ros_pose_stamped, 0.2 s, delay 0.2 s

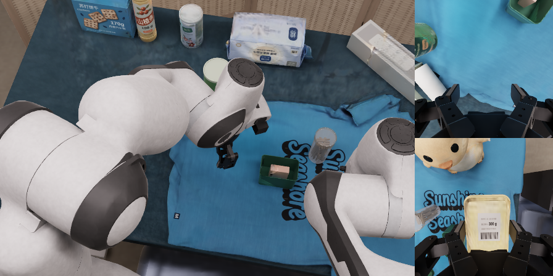R 281 -224 223, 4 0 -100, -100 0 -4, 61. L 395 71 128, -4 15 -99, -86 -50 -5, 74. Camera -115 0 1237, 43 8 -90, 17 -98 0
right_pose: {position: {x: 0.2813, y: -0.2243, z: 0.2233}, orientation: {x: -0.707, y: 0.707, z: -0.014, w: 0.011}}
right_gripper: {position: 0.0613}
left_pose: {position: {x: 0.3947, y: 0.0710, z: 0.1284}, orientation: {x: -0.866, y: 0.494, z: 0.053, w: 0.057}}
left_gripper: {position: 0.0741}

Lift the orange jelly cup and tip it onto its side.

right_pose: {position: {x: 0.3141, y: -0.1918, z: 0.1994}, orientation: {x: -0.704, y: 0.709, z: -0.004, w: 0.023}}
right_gripper: {position: 0.0214}
left_pose: {position: {x: 0.4106, y: 0.1425, z: 0.1306}, orientation: {x: -0.926, y: 0.373, z: 0.040, w: 0.041}}
left_gripper: {position: 0.0848}
